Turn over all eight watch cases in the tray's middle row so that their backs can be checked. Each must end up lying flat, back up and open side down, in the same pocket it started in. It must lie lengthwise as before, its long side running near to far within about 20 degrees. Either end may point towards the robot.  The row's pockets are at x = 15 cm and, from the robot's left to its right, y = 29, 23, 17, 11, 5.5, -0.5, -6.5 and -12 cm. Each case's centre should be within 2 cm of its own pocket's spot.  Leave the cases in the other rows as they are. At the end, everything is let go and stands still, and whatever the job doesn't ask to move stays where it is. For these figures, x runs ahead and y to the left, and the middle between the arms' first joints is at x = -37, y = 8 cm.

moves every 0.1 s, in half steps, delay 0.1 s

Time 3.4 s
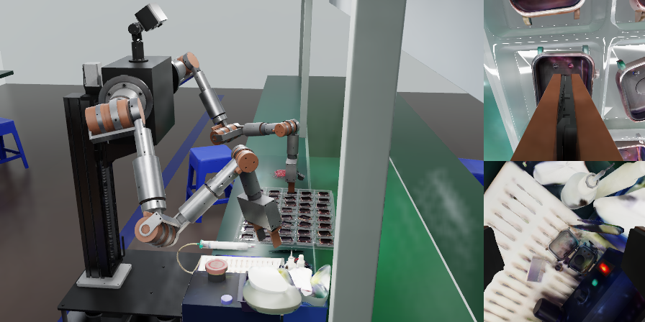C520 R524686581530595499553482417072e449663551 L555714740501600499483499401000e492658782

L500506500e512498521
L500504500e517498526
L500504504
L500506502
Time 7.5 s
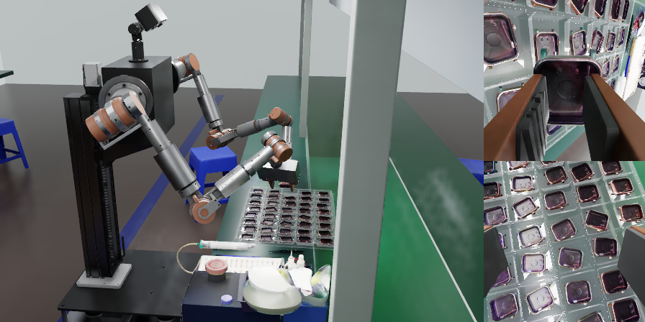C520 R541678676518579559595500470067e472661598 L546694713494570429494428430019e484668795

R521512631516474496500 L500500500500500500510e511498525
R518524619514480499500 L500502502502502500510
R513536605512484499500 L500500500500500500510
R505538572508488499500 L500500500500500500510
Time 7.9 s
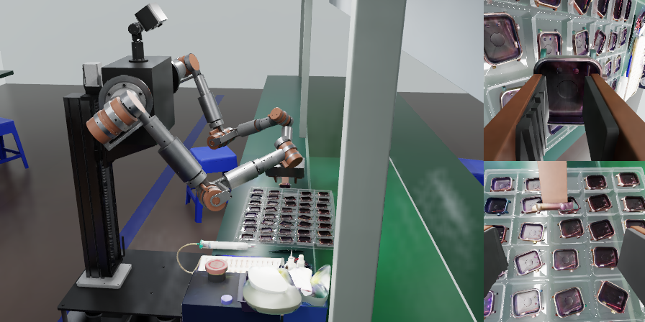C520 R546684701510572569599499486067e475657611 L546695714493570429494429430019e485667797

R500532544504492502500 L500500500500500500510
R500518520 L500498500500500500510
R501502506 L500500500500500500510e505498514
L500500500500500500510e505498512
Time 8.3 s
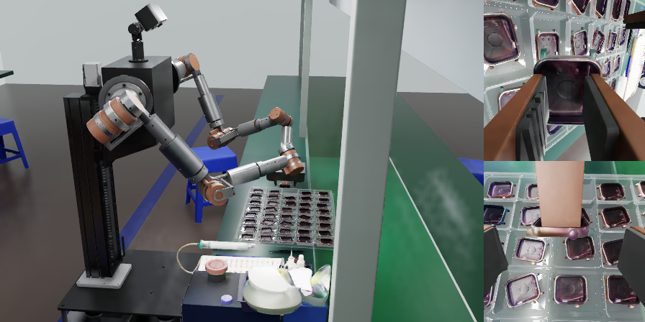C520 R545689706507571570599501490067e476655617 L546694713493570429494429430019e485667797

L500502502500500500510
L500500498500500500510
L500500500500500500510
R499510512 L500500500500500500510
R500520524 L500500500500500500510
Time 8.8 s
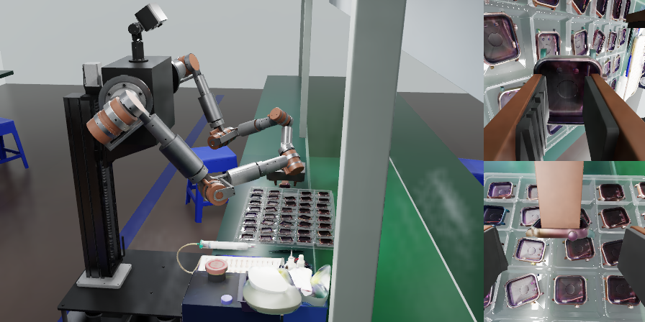C520 R546689707507571571599500490067e476654618 L546694713493570429494429430019e485667798

R502528536 L500500500500500500510
R502536542 L500500500500500500510
R501530534500500500491 L500500500500500500510
R500520522500500500491 L500500500500500500510
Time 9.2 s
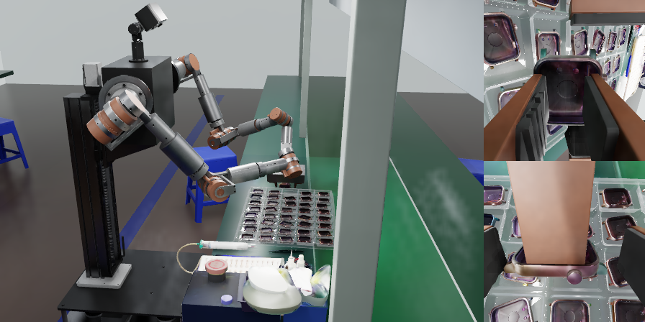C520 R546695715507570571599500490062e476653622 L546694713493570429494429430019e485667798

R499508512500500500474 L500500500500500500510
R498502504500500500476 L500500500500500500510
R500500500500500500490 L500500500500500500510
R500500500500500500490 L500500500500500500510
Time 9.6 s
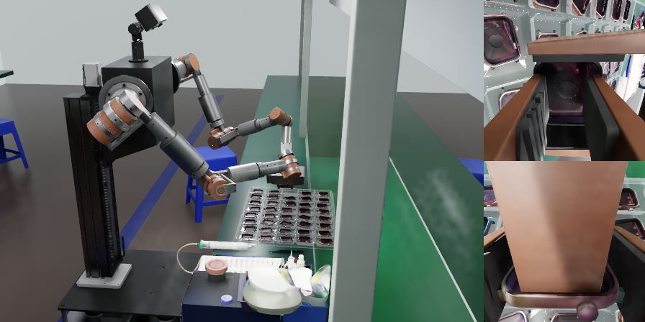C520 R546697716507571570599500490046e475653624 L546694713494570429494429430019e485667798

R500500500500500500491 L500500500500500500510
L500500500500500500510
L500500500500500500510
L500500500500500500510
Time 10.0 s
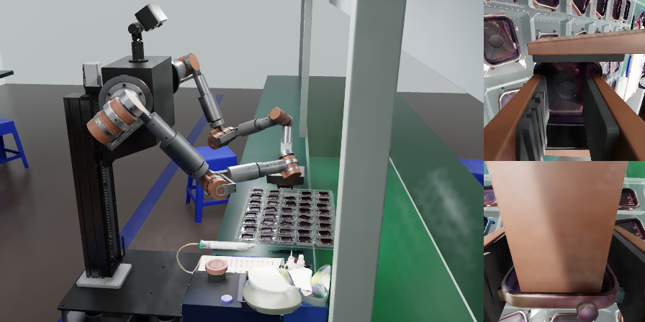C520 R546697716507571570599500490045e475653624 L546694713494570429494429430019e485667798

L500500500500500500510
L500500500500500500496
hold
hold
hold
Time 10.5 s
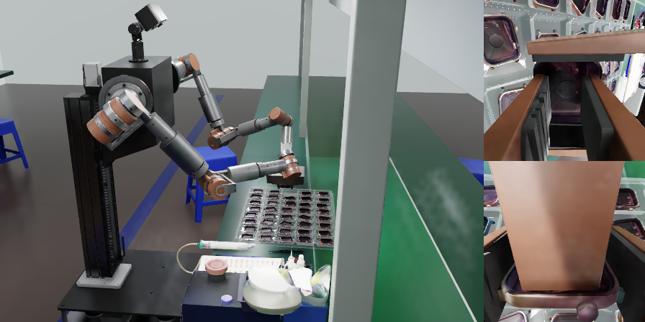C520 R546697716507571570599500490045e475653624 L546694713494570429494429430017e486667799

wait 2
L501494506
L501488512
L502478522
L503470530
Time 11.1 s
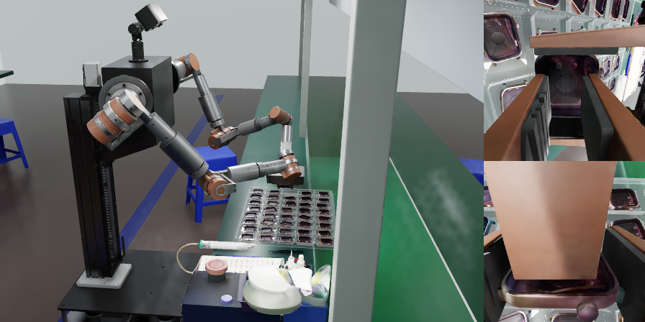C520 R546696717507570571599501490045e475653624 L546692716493570429494429430017e486667800

R502500500502518516490 L505470530
R500500500503534534490 L505474526
R500500500506554556490e496500504 L504484516
R500500500507572572490e495502509 L503492508
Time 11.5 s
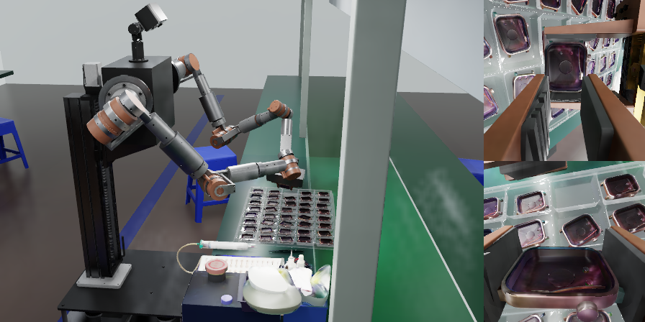C520 R546697716507571570590526465045e475653626 L546687721493570429494429430017e487667802

R500500500508576576490 L500496504
R498500502508578578490
R498498502508578578490 L500500500500500500533
R498498502508578578490 L500500500500500500533
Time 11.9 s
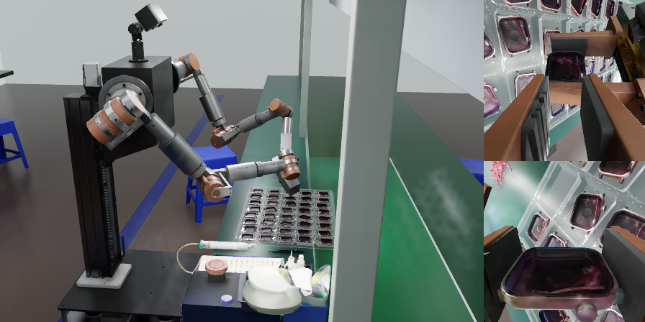C520 R546697716507571570527566430045e473653630 L546687721493570429494429430036e487666803

R498500502508578578490e491502515 L500500500500500500514
R500500502510580577490e493500511
R500500500508580578490
R498500502508578578490
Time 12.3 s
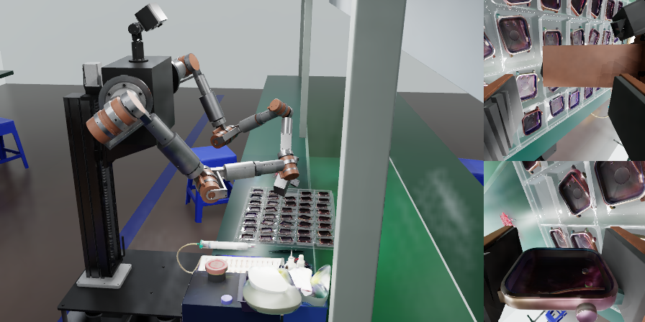C520 R546697716508571570443561444045e470653634 L546687721493570429494429430050e487666803

R498498504510576577490
R498498502510576575490e497498508
R500498502507570570490e498500500
R500502498506562564490
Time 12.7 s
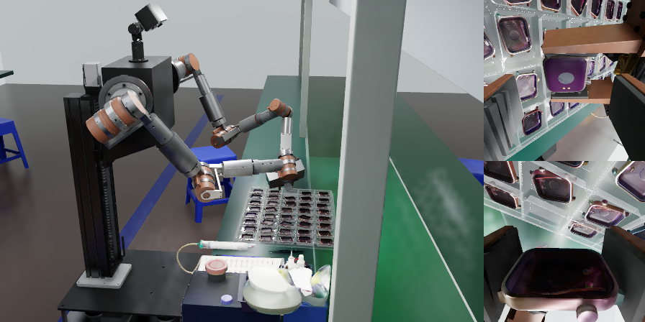C520 R546696717507571570401516494045e468652639 L546687721493570429494429430050e487666803

R500500500503534534490
R500498502501506506490
hold
hold
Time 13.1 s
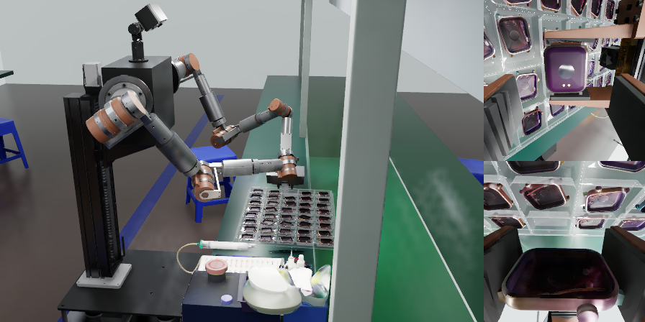C520 R547696717507571570401500510045e468652640 L546687721493570429494429430050e487666802

L502516484500498502500
L503532468500494504500
L497532466
L495528470
L496516484500502500475
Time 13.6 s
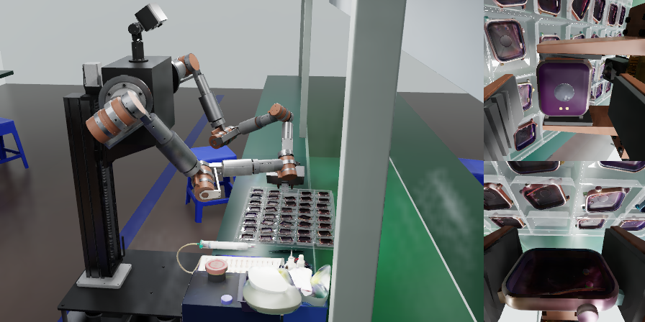C520 R547696717507571570401500510045e468652640 L547692715494570429497429430050e486667800

L498504496500502500475
L500500500500500500488
L500500498500500500488
L500500498500500500488
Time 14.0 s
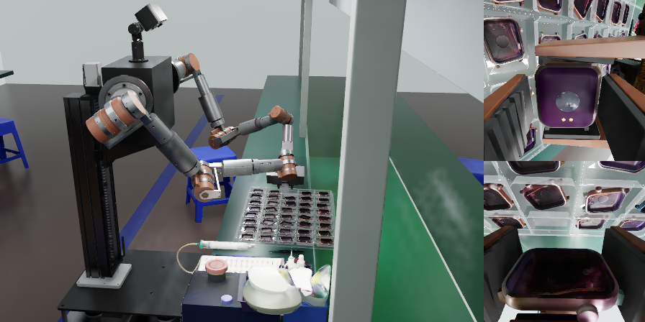C520 R547696716507571570401500510045e468652640 L547693715494570429496429430037e486667799

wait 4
R500500500500500500516
R500502500500500500516
R500500500500500500506
hold
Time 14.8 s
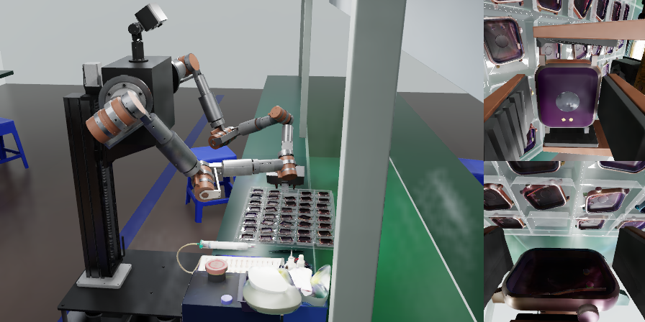C520 R547696716507571570400500510061e468652640 L547693715494570429496429430037e486667799

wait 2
R499488488
R497474474
R495454452498498498500 L501488514
R496438436496494496500e518518442 L503474528
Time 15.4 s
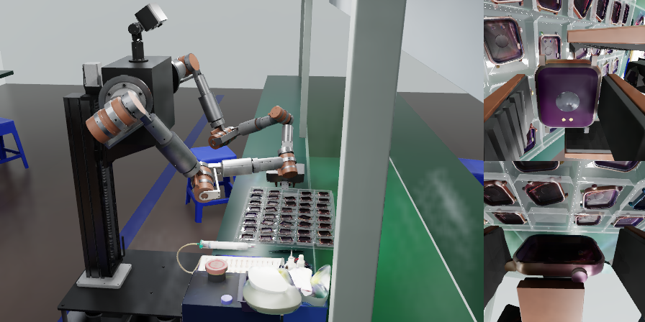C520 R545691711506571570400500508061e470652637 L546692715493570429496429430037e487666800

R495456434482466484460e555488428 L514484559522500498490
R493480434467436471460 L521500586546500495490
R496498444463430470460 L529526590565502491490
R497514452463430470475 L533552589581504490490
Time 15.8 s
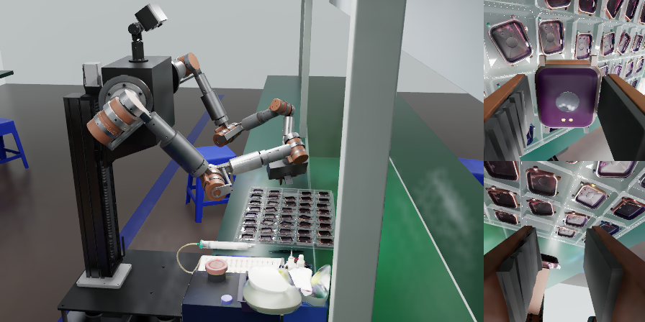C520 R543685699495583555406515469006e479648627 L550694732495589454494454411037e494661801

R496526458463428470494 L525568566575504490490
R494528464463428470500 L517578547563504492490
R495530466463430472500 L506562521536502494490
R495534466463428472500 L500544504514502497490
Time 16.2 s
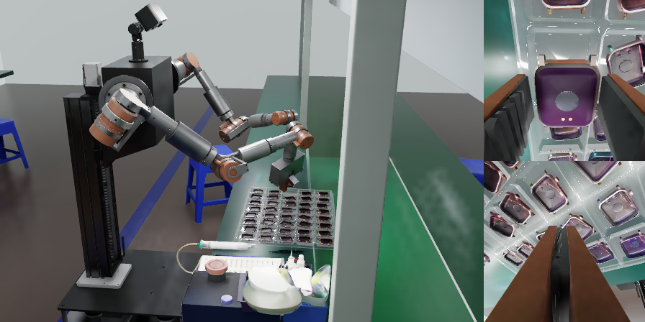C520 R542692690493596525441517421000e486639626 L553709743500600498491498400037e501655798

R495536474467434473500 L500532500
R496540478469440475500 L500524500
R497536488478458482500 L498512502e491508493
R498534496485472487500 Le493506493
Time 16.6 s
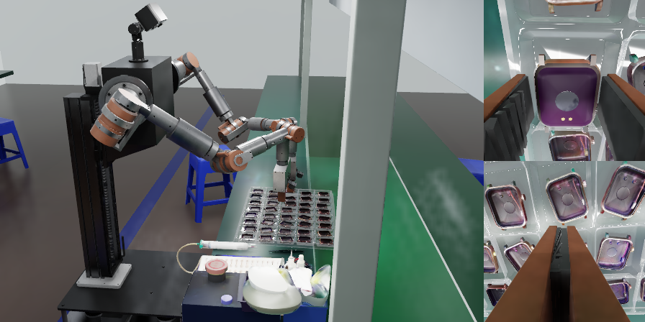C520 R540700685505600502483502402000e486637626 L554713743501600499490500400037e500655797

R500518498493486495500
R498504498e503496494
hold
hold
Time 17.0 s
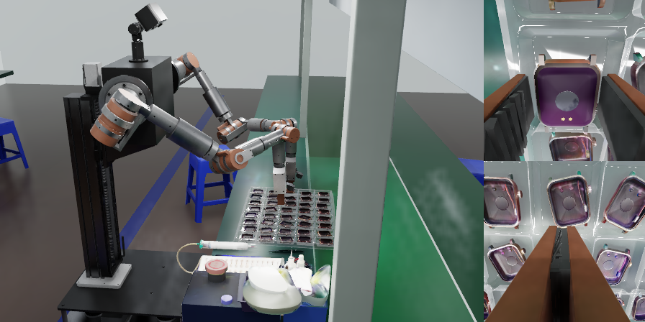C520 R540702685507600500490500400000e486638626 L554713743501600499491499400037e500656796

hold
hold
R508512497500494500500 L500500500500500502514
R516522494500488500500
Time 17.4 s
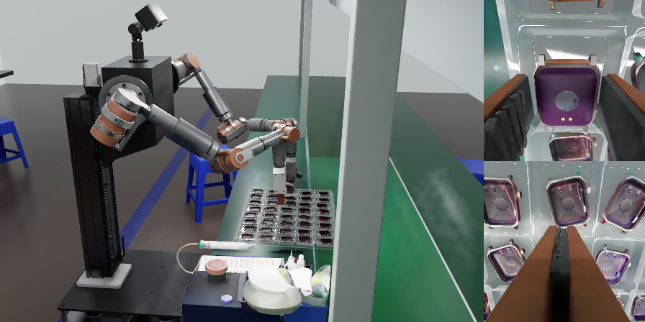C520 R541703685507600500491500400000e486638626 L554713742501600499490499400044e500656796

R521538490500480500500 L502484500500498500496
R525550489500472500500 L500470500500500500490
R513544491498484500500 L500460498
R502532496500496500500 L502456500
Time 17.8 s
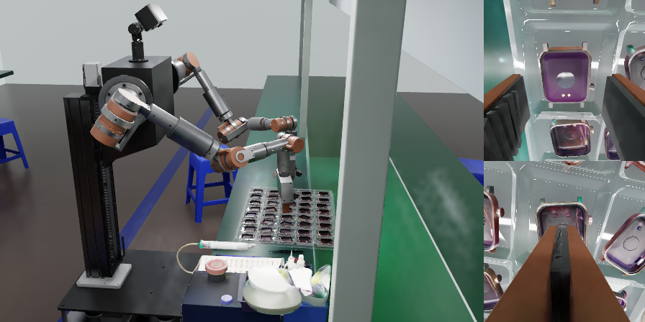C520 R545712682507600500506500400000e486637626 L553708743500600500490500401042e500655795

R500518500 L502474498
R498506500 L502494498
hold
hold
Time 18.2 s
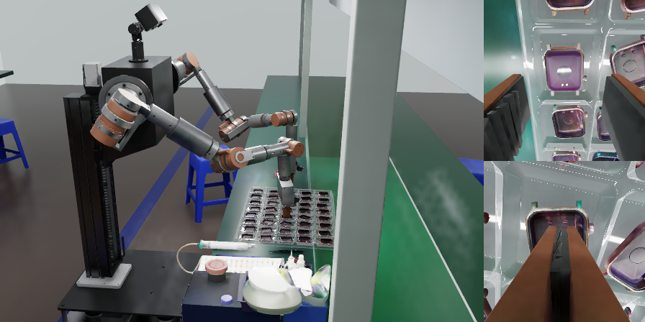C520 R545714683508600501507501400000e486637626 L554704742500600499490499401041e502653795

R500502500
R500504500
R500504500
R500504500
R500504500
R500504500
R500504500
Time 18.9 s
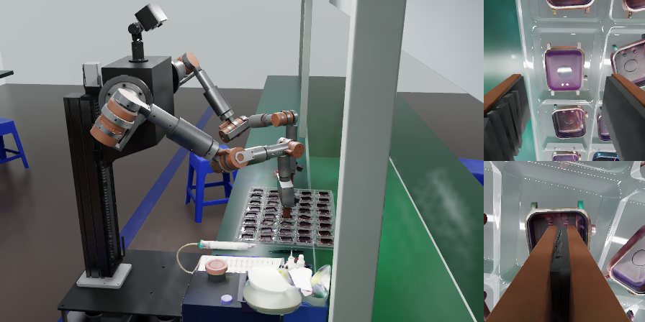C520 R545715683508600501507501400000e486637626 L554705742500600499490499400041e502653795

R500506500
R500506500
hold
R500502500
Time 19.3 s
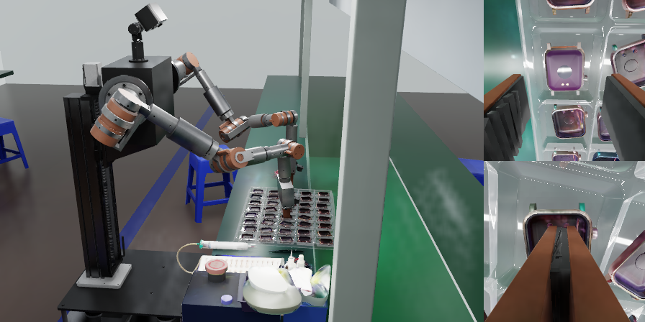C520 R546716683508600501507501400000e486637627 L554705742500600499490499400041e502653795

R500504500
R500506500
R500500500
R500500500
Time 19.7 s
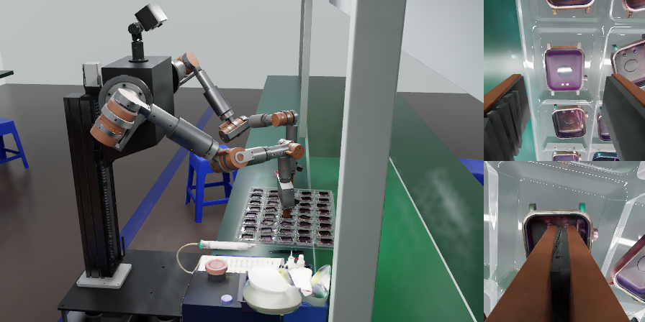C520 R546716683508600501507501400000e486637627 L554705742500600499490499400041e502653795

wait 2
R500498500
R500494500
R500498500500500500530
R500500500500500500530
R500500500500500500519
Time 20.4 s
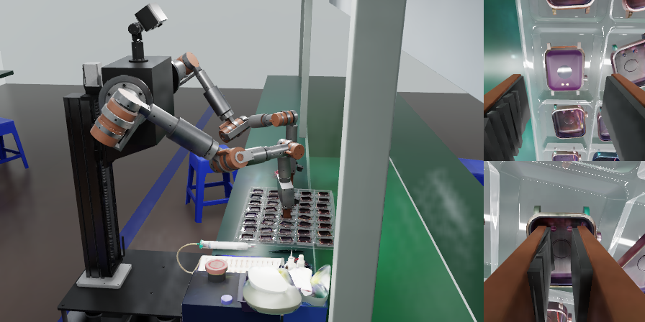C520 R546716683508600501507501400011e486637627 L554705742500600499490499400041e502653795

R500500500500500500519
R500500500500500500519
R500500500500500500519
R500500500500500500519
R500502500500500500519
R500500500500500500519
R500488500500500500519 L500486500493510495524
R500476500500500500519 L500472500489522491524
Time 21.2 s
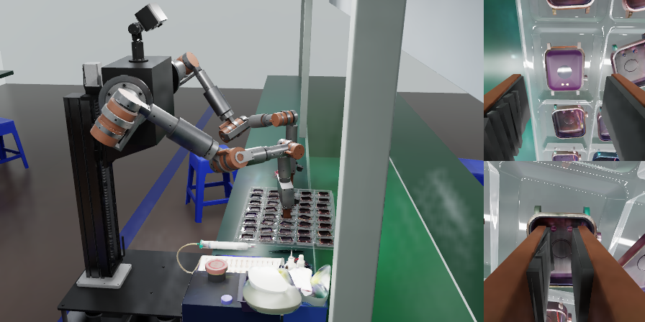C520 R545715683508600501507500400011e486638625 L554703742502600497487497401058e501654797

R501452508516504500519 L499464492482540486508
R502432516532506503519 L496458482476554480500
R503438546557510504519 L491466473472562477500
R504446580577514504519 L488474463467568473500
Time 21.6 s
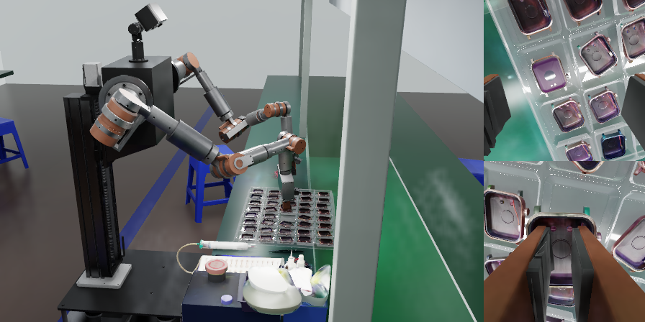C520 R545702690506596526503525403011e484643619 L553695737511597477450485415066e500657807

R500466584575514507519 L486482461467572473500
R498480583565512508519 L486488463469570475500e479516548
R496488565545508506519 L486490459469570473500e482512538
R496492545524506504519 L483494455469570473500
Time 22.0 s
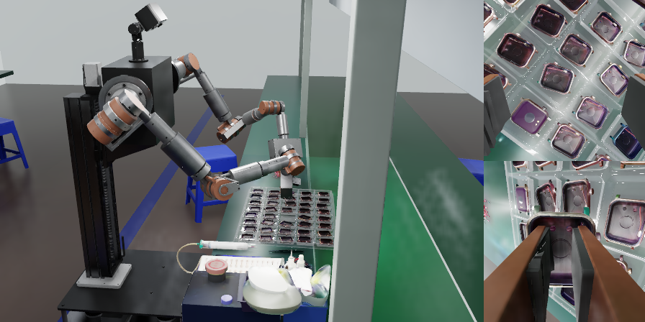C520 R546696706507574566494567426011e478653615 L550691727510584447409485460066e497659818

R498496524510502503519 L481494456472564477500
R499498508502500500519 L486492457474558481500
R500500500500500500519 L488494463480542486500
R500502498500500500519 L493494469487526489500
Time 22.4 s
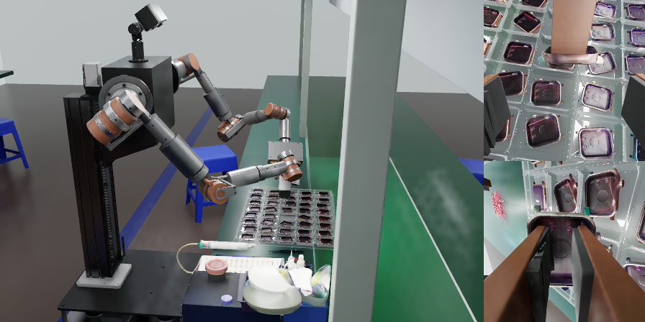C520 R546696709507571570493570429011e476655617 L546690718495572431400497504066e497659821

R500500500500500500519 L496498482493514495500
R500500502500500500519 L500498496
R500500500500500500519
R500500500500500500519
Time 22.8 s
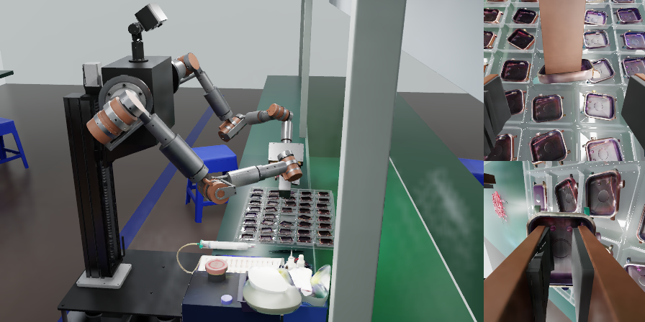C520 R546696709507571570493570429011e476655617 L546690716493570429400499510066e498658819

R500500500500500500519
R500500500500500500519 L499510488
R500500500500500500519 L500522478
R500500500500500500519 L498534464
R500500500500500500519 L496542456
R500500500500500500519 L494532464500500500492
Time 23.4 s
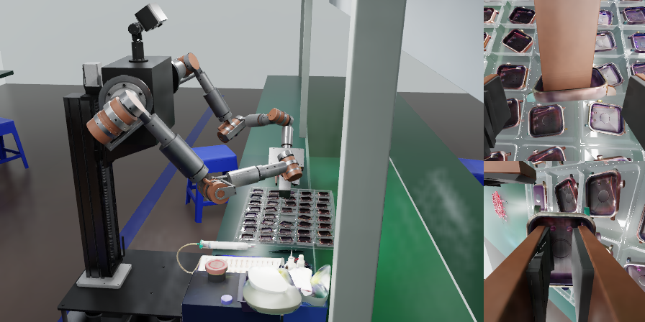C520 R546696709507571570493570429011e476655617 L546696710493570429400499509066e497659816

R500500500500500500519 L496522478500500500492
R500500500500500500519 L499510488500500500474
R500500500500500500519 L500502496500500500475
R500500500500500500519 L500500500500500500490
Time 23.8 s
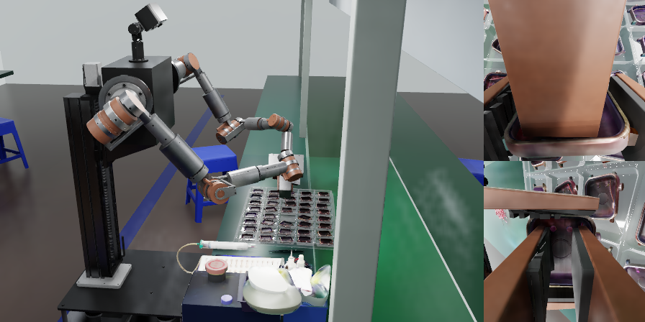C520 R546696709508571570493570429011e476655617 L546699706493570429400499509045e497660812

R500500500500500500519 L500500500500500500490
R500500500500500500519 L500500500500500500490
R500500500500500500519
R500500500500500500519
R500500500500500500519
R500500500500500500519
R500500500500500500496
